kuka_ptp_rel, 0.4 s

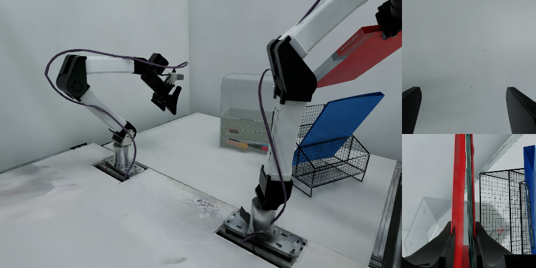R joints -54 94 138 -73 -47 34, 309 -454 509, 94 0 -34, -28 -56 -78, 12. L joints -1 50 46 -42 0 1, 245 280 188, 68 -7 -73, -11 -99 -1, 68. Camera -548 -538 516, 72 58 -37, 63 -78 0

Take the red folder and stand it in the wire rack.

R: PTP_REL {A1 6.18, A2 -4.89, A3 -8.73, A4 4.27, A5 7.54, A6 -1.27}
R: GRIP(0.0)
L: PTP_REL {A1 0.30, A2 -0.02, A3 0.05, A4 -0.24, A5 0.41, A6 0.03}
L: GRIP(68.6)
